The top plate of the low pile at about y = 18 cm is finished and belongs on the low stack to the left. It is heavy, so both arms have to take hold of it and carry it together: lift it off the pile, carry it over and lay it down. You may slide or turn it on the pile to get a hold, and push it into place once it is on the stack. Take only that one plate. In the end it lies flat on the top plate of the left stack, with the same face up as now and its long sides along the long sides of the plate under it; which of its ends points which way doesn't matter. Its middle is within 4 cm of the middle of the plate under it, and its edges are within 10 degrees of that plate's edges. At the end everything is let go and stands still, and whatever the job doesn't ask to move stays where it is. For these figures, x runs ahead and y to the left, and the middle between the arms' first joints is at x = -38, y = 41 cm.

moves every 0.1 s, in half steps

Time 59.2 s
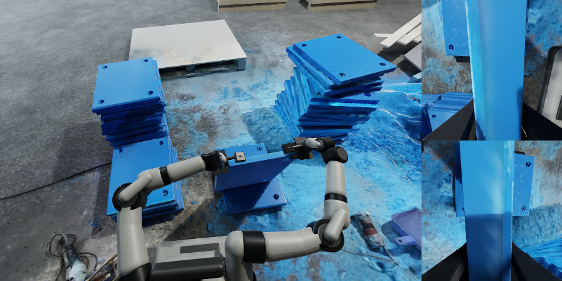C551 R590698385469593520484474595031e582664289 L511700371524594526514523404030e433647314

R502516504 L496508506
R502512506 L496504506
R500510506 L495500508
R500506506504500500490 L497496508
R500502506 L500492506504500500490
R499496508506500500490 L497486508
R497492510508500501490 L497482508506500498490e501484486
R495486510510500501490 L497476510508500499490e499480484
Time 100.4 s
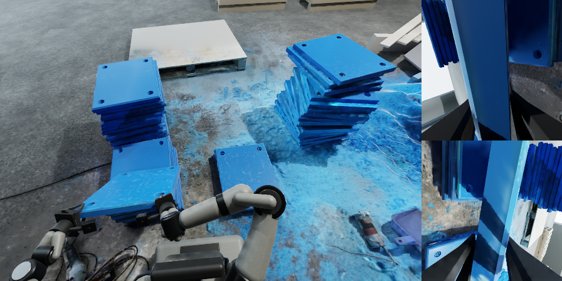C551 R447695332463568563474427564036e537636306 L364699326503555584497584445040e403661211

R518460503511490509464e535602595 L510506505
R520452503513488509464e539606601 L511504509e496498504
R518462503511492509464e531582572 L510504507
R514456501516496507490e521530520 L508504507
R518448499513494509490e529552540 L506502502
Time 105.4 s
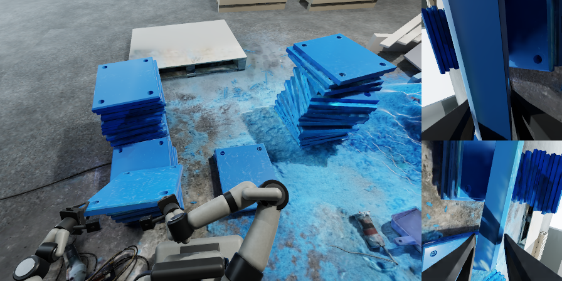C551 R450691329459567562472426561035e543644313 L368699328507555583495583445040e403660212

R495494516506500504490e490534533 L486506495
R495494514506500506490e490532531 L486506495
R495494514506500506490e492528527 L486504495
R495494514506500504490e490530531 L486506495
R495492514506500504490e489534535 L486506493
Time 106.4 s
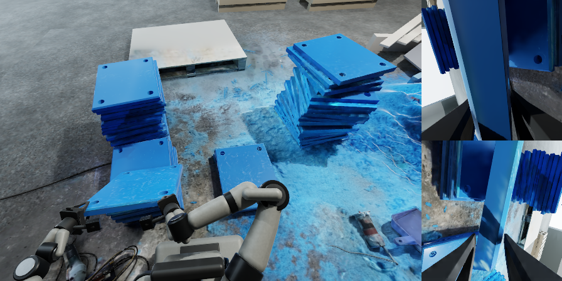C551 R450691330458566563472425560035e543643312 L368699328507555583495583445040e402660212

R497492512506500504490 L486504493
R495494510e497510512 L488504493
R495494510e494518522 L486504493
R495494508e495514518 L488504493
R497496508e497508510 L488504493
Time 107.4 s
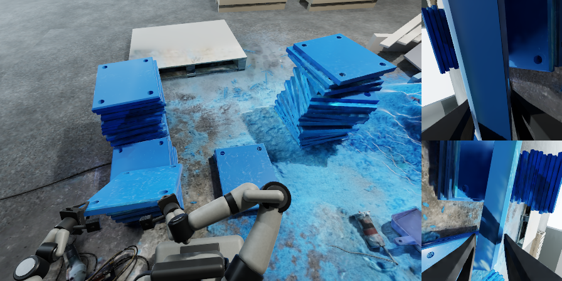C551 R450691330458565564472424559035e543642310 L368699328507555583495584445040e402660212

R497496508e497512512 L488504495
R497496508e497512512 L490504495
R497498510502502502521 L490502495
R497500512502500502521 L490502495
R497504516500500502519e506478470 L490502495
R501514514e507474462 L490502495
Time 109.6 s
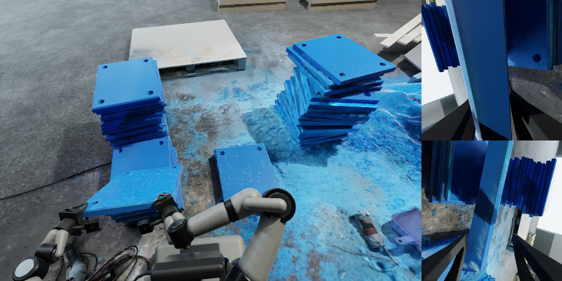C551 R447689328454559566472420552057e543635303 L366700327506556583496583444039e402660212

R510494529486504497500 L499486518488500497490
R515496541478508494500e524492472 L496478530482498497490
R523508544471510492500e520490467 L497478536480498497490
R526522550467514490500 L497480540476498496464
R528538552461516487500 L497484540474498496465
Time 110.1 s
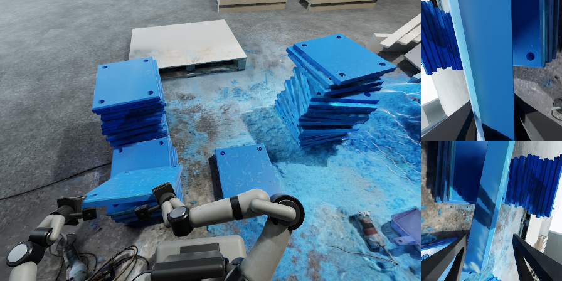C551 R446682336455565562472425560056e546633298 L365694334506569572499572431034e399656218

R528552554457516487500 L495488540474498496466
R500500500500500500500 L500500500500500500468
R500500500500500500500 L500500500500500500469
R508542503475502490500 L502502496498500498469
R506570474471496486500 L518466525504506500468
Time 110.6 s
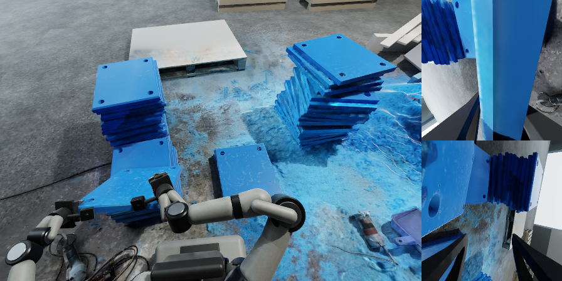C551 R444671342453555569478417551055e546632297 L360700331502576565504565424034e398655220

R507572466473494486500 L531442536506510500467
R507570466473496488500 L530450532508510501467
R507570466475496488500 L527478514508508499468
R506570468475496488500 L526484504506508498468
R506552476481496491500 L526482506506508498468
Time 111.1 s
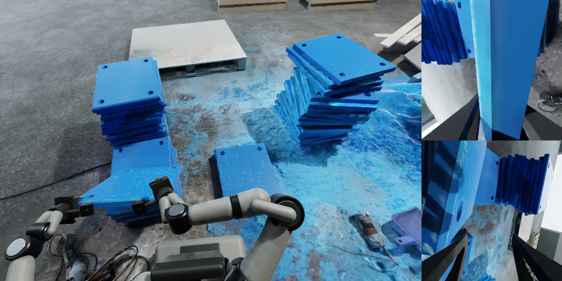C551 R445677339454561564474422556055e546633298 L360698333502576566504565424032e397655221

R503526488488498495500 L525478508506508498490
R503516492494500496500 L527474512506510500490
R502510496 L525474512506510500490
R502506498 L525474512506508500490
L527474512506510500490
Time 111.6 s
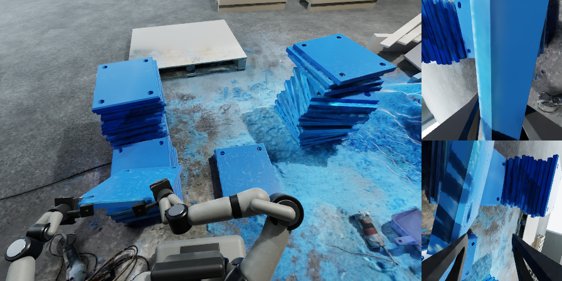C551 R445679337455565561472424559055e546633298 L360698332502575566504566425032e397655221

L525474512506508500490
L525474512506510500490
L525474512506510500490
R502498504500500502500 L527474512506510500490
R504496506500498504500 L527474512506510500490
R511492511497496508500 L527474512506510500490
R515490517497496512500e539504467 L527474512506510500490
R526492526495494520500e557512456 L527474512506510500490
R536492529496490524500 L527474512506510500490
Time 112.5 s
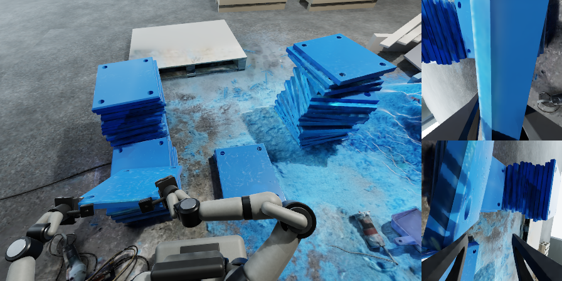C551 R448678340445562556476424560055e554636292 L360698332502575566504566425032e397655221

R550500534494486532507 L527474512506510500490
R556520530487482535507 L527474512506510500490
R560530529485482537513e571548437 L525474512506510500490
R558538524485480539509e551538440 L525474512506510500490
R549536520489478539513 L527474512506510500490
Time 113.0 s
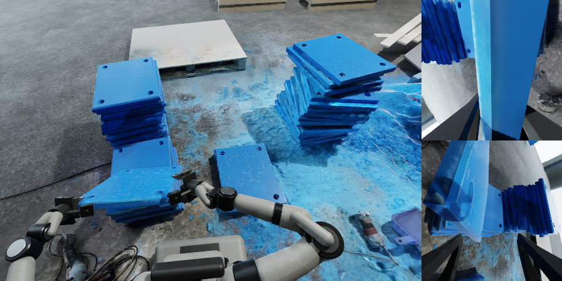C551 R459684345418545536487425565070e571648283 L360698332502575566504566425032e397655221

R545540519491478539509 L527474512506510500490
R531556510487476537513 L527474512506510500490
R518556505489476537508 L527474512506510500490
R498552498492478533505e495542562 L527474512506510500490
R481550487492478529500e489544567 L527474512506510500490
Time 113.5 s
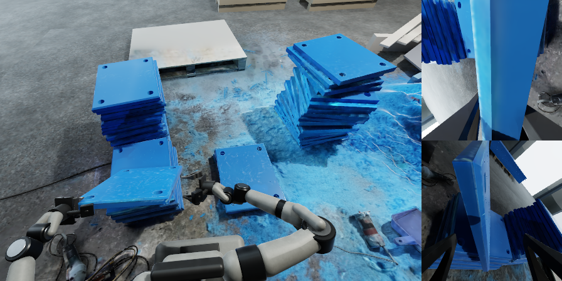C551 R464698346403520514495429570083e575659290 L360698332502575566504566425032e397655221

R469532484497482520500 L525474512506510500490
R467522486499486516500 L525474512506510500490
R477514490499492512500 L527474512506510500490
R484508497499496508500 L527474512506510500490
R492500499 L527474512506510500490
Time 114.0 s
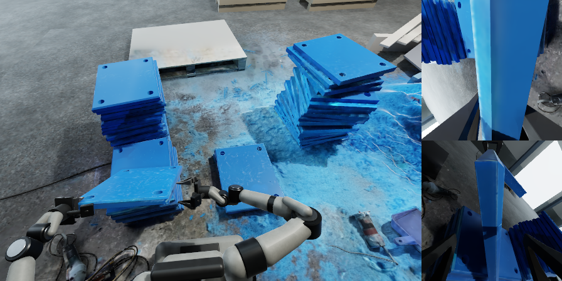C551 R458703342401511504495430571084e573666300 L360698332502575566504566425032e397655221

R496496504 L527474512506510500490
R500494504 L527474512506510500490
R500494504 L527474512506510500490
R500494504 L527474512506510500490
R500494504 L525474512506510500490
R500496502 L525474512506510500490
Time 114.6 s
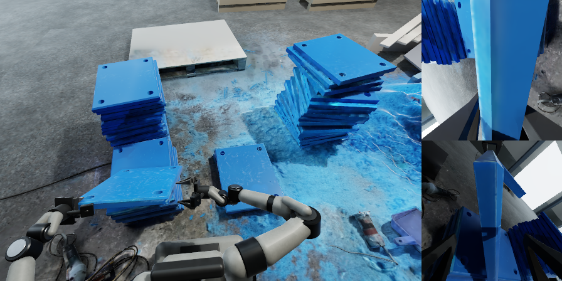C551 R458702343401510504496430571084e572666301 L360698332502575566504566425032e397655221

L527474512506510500490
L527474512506510500490
L527474512506510500490
L527474512506510500490
L527474512506510500490
L527474512506510500490
R486502501 L527474512506510500490
R470504502 L525474512506510500490
R450506502502498500500 L525474512506510500490
R438508501 L527474512506510500490
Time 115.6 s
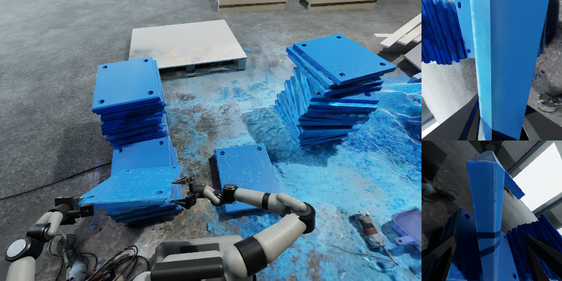C551 R451703343401509504496429570084e570668305 L360698332502575566504566425032e397655221

R436508501 L527474512506510500490
R440508498502498500500 L521476512506508500490
R454506501 L519476509504506500490
R464506501 L519476511506506500490
R482504503500500498460e495518512 L519476511506506500490
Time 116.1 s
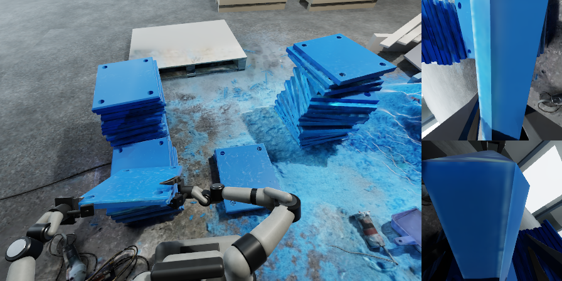C551 R439703344400508503496427569077e563673314 L360698332502575566503566425032e397655220

R496504502500502498460e502514502 L519476509506508498490
R502506496498500498460 L519476509506506498490
R500506496498500498460 L521476512506508498490
R502504500498500498465 L521476512506508498490
R502500502500500500470 L521476512504508500490
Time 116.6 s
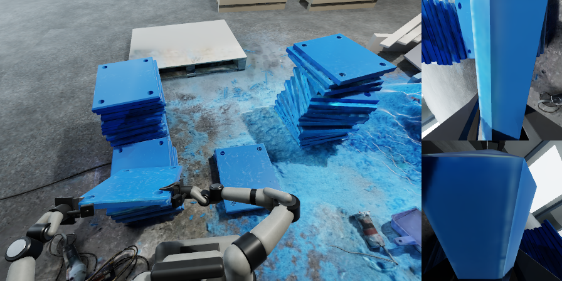C551 R439704343400509503496428569030e564675314 L361697332502575566503566425032e397655220

R502502502500500500470 L523478512504508500490
R500500500500500500470 L523478512506508498490
L519476511506508498490
L521476512504508500490
L523476512506508500490
L523478512504508498490
L519476511504506498490
L521478512506506500490
L521476512506508500490
L519476511506506498490
L519478511504506498490
L521476512504508500490
L519478511504508500490
L521476512506508498490
L523478512506508498490
L523476512506508498490
L523476514504508500490
R500500498504502502490 L526482504510508501490
R502500496508502505490 L528488496514510501490
R502500498514506507490 L525502484516508499490
R502492502515508509490 L526510480516508499490
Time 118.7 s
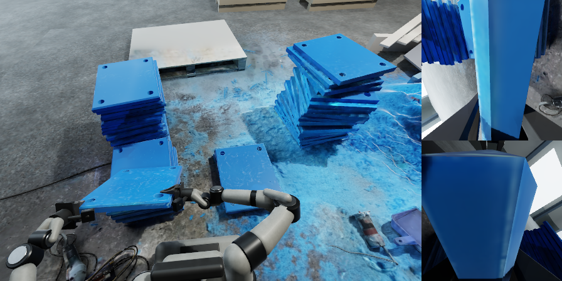C551 R439707341400508503496425566030e564676314 L361700329502572570503570428031e399657217

R501482510519510513490e508526501 L526522474514508499490
R501472518521514516490e510532501 L526532472512508499490
R502472530521516516490 L530542472508508499490
R503470542523520516490 L532556470504508496490
R504470554523520516490 L534564474500508494490
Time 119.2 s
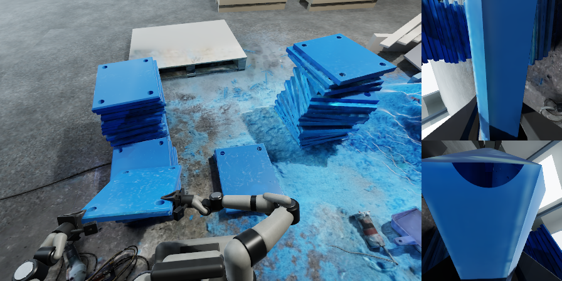C551 R440713337400507505497419559031e566682314 L362708323502564577503577436031e403660212

R503472564521522516490e504538504 L532572480496508494490
R500500500500500500490 L500500500500500500490
R500500500500500500490 L500500500500500500490
R501488490 L506502498
R499488490 L506496500
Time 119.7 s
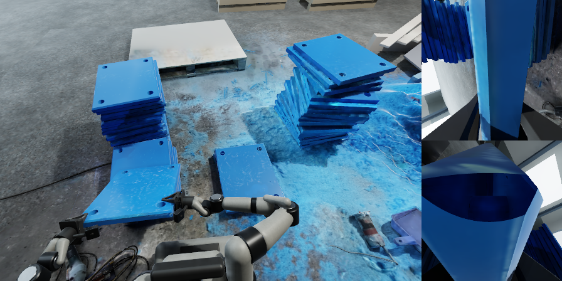C551 R440716337401510506495418557030e566686314 L363711321502562579505578438031e404661211

R498484494 L506490504
R498484494e496486502 L506490506
R498484494e496486502 L504490506
R498484494 L504490506
R498484494 L504490506
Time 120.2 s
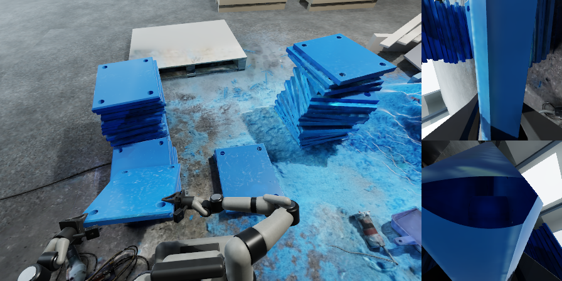C551 R440716337401510506495418557030e566685314 L363711321502562578505578438031e404661211

R498484494 L504490506
R498484496502498506490 L504492506
R496486498502498506490 L503494508504502502490
R496488502502498506490 L503496512506502502490
R497490508 L505498516506504502490
R497492514e504524500 L505498520508504501490
R499492518504502504490e504528500 L506498525508502501490
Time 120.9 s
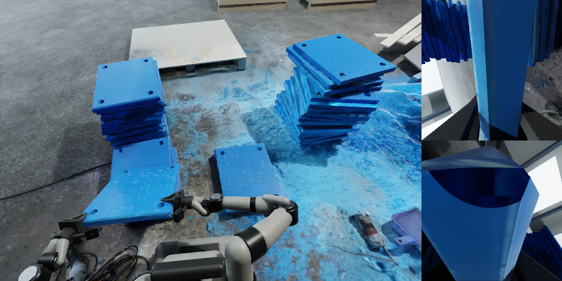C551 R439716336400509504495418557030e566687314 L361711321501560580504580440030e403661211

R500496524504504504490 L510502527508502501490
R502494530504504502490 L512504531508502501490
R500500500500500500490 L500500500500500500490
R500500500 L500500500
L501496492
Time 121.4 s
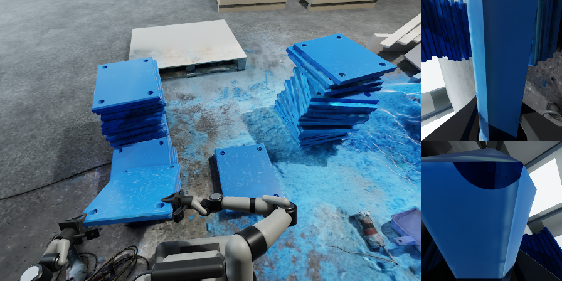C551 R439717336400509502494417556030e566689314 L361712322500559581504581442030e404661211

R500498504 L501490484
R500498504 L502486476
R500496506 L498482472
R500492500 L498478474
R500492502 L498474468
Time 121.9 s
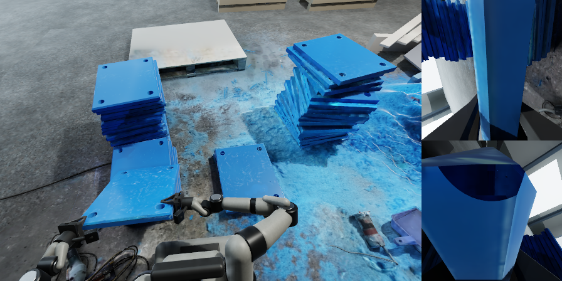C551 R439717335400509501493417556030e566689314 L362712318501560580505580440031e406662209

R500494506 L499472464
R499494512 L497468466506500502490
R500490502 L494470473506500502490
R500490504 L495472480506500502490
R502492504 L493476491506498504490
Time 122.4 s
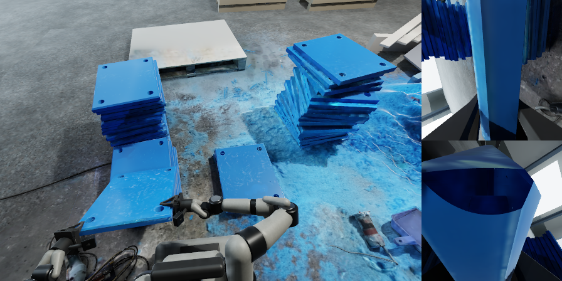C551 R439716332400509500492418556030e567689314 L362711312501560580505580440031e409664205

R504492506500506502490 L497474488506500504490
R503492510 L495474488e513504489
R501492514500506504490 L492474495
R501492516500506504490 L494470500506500504490
R501492514500506504490 L492474499
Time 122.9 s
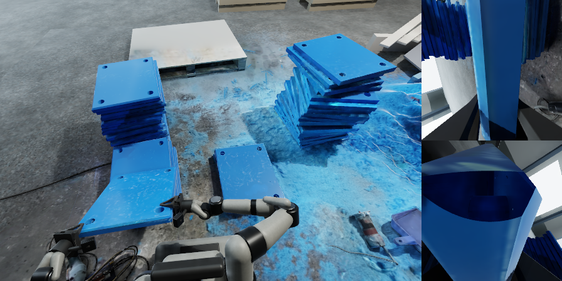C551 R439716331400510500492418556030e567688313 L363711311501560580505580440031e410664204

R501492514500506504490 L492474501
R501492516500506504490 L492476501
R498492528500504504490 L489476513
R495492540 L484476525
R495496540500506502490 L488476523506500502490
R501500534502510500490 L493484514
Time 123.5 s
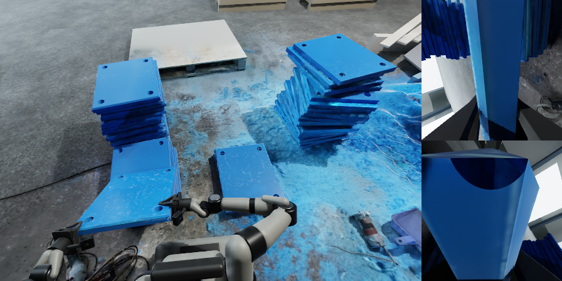C551 R437715332400508497492418557030e566689315 L361710312500560580504580440031e409664205

R506502531504510500490 L501486508
R506504533504510500490e504510498 L501486508
R506502533502510500490e504510498 L501486508
R506502533504510500490 L501486508
R506502533504510498490 L501486508
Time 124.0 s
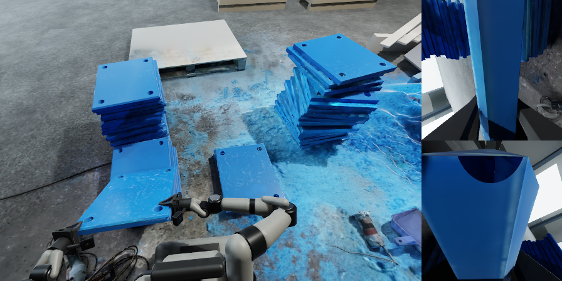C551 R437715332400507497492418557030e566691314 L361710312500560580504580440031e409664205

R506502533502510500490 L501486508
R506502533502510500490 L501486508
R506502533504510498490 L501488508
R506502533504510498490 L502488506
R506502531504510498490 L502488506
R506502531504510498490 L502488506
R506502533502510498490 L502490506
R506502533502510498490 L502490506
R506504531504510498490 L502490506
R506504531504510498490 L502490504
R506504531504510498490 L502490504
R506504531502510498490 L502490504
R506504531502510498490 L502490504
R506504531504510498490 L502490504
R506504531504510498490 L500490504
R506504531502510498490 L500490504
R506504531502510498490 L502490504
R506504531504510498490 L502490504
R506504531504510498490 L502490504
R506504531502510498490 L502490506
R506504531502510498490 L502490504
R506504531504510498490 L502490504
R506504531504510498490 L502490504
R506504531502510498490 L502490504
R506504531502510498490 L502490504
R506504531504510498490 L502490504
R506504531504510498490 L502490504
R506504531502510498490 L502490504
R506504531502510498490 L502490504
R506504531504510498490 L502490504
R506504531504510498490 L502490504
R506504531502510498490 L502490504
R503504546502510498490 L499490520
R497504562504508498490 L493490534
R495506574504508498490 L493492542
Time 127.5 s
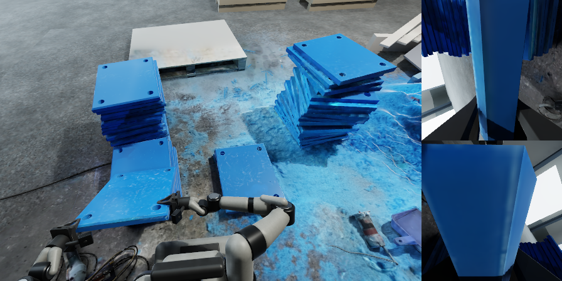C551 R435714333400506495492419558030e565692316 L358708315499558581505581442030e407663207

R500510582504512496490 L499500540
R507518569506514496490 L504508522502502502490
R500500500500500500490 L500500500500500500490
R500500500 L500500500
hold
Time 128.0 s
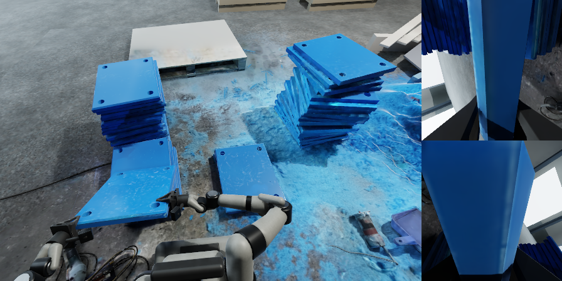C551 R434714335400505494493418557030e563693317 L357708318498558581506581442030e405662209

R502502504 L503490508
R502502504 L503490508
R502502504 L503490508
R502502504 L504492506
R502502504 L506492506
R502510504504502498490 L506500506504502502490
R500516506506502498490 L504508504506502502490
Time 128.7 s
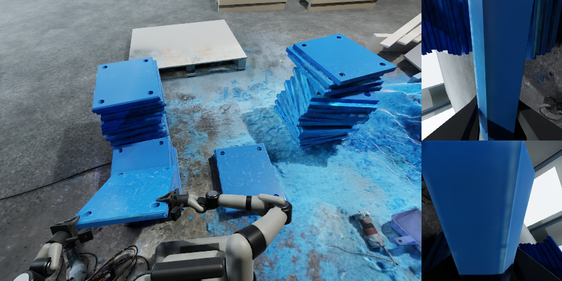C551 R434715335400505495493418557030e563694317 L357709318498558581506581442030e405662209

R497524512508500501490 L499518508510500503490
R496528522510500501490 L499524516510500503490
R495528538512502501490 L500524528510500501490
R500500500500500500490 L500500500500500500490
R500500500500500500490
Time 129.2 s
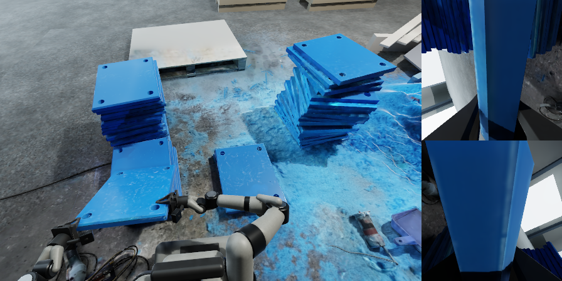C551 R433717334400503491493416554031e561696318 L356712317496557582506582443030e405662209

R503496492 L505494492
R500496494 L507486486
R500498496 L506480478
R498498496 L504476476
R498498496 L502470472
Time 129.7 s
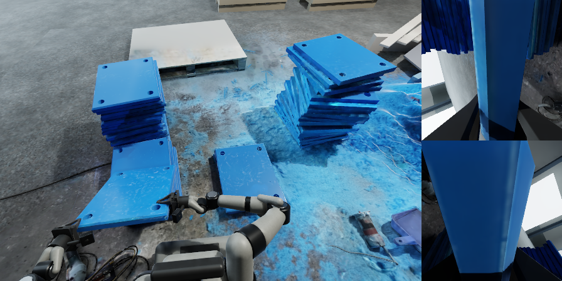C551 R434717334400503492493416554030e562696317 L357711316497558582507582443030e406662208

R496498496 L505462466
R496498498 L502464470
R500496498 L511458463
R500496498 L517450457
R498496498 L515444455
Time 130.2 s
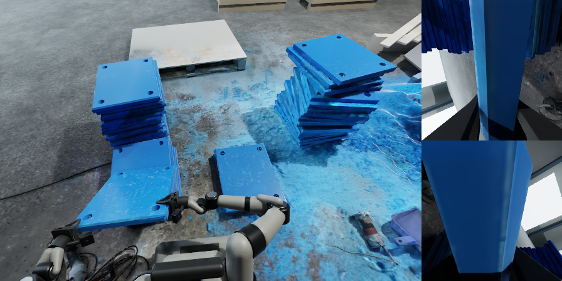C551 R434718334400504492492416554030e562696318 L357712316497556583506583444030e406662209

R500496500 L520436445
R503490490 L525428438
R503486488 L527426432494500500490e567522439
R503486488 L529422428492500499490e571522435
R499484488 L521420429e569524437
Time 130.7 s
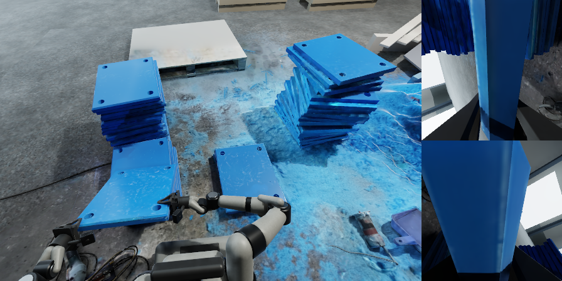C551 R434719335400505493492416554030e563695317 L357713317497556583505583444030e405662209

R495486488 L513430433e562522444
R497482486500496506490 L522422419e575526429
R499482486500496506490 L528422420494498498490e577526430
R499482488500496506490 L528420416490498497490e580528426
R495482488500496504490 L524418418e578528428
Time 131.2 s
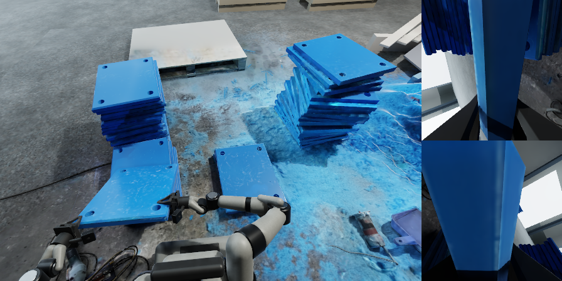C551 R435719335400506494492416553031e562696317 L356713319498553585504585447030e403661212

R497480486500494506490 L527418406488496497490e586532416
R493484487500496504490 L524422416494496496490e580530424
R495482488500496506490 L525418412498496496490e582532422
R495484488 L527422410496496496490e582532420
R499484486500496504490 L532422398486494495490e593536409
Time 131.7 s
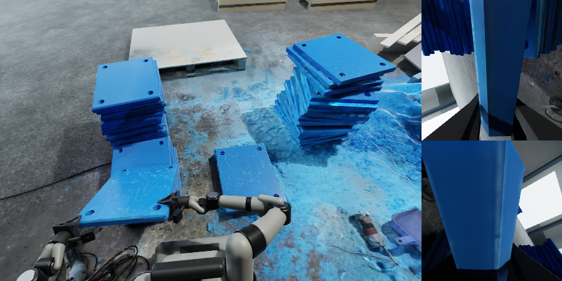C551 R435718335400505493492416554031e563695317 L356712319497556583503583444030e403660212

R495486488 L527426410496496494490e582534420
R495488490 L522436415500496496490e575532429
R501488490 L535430400492496493490e589538412
R501490492 L537430404495498492490e586536416
R499490492 L537432402495498492490e587538414
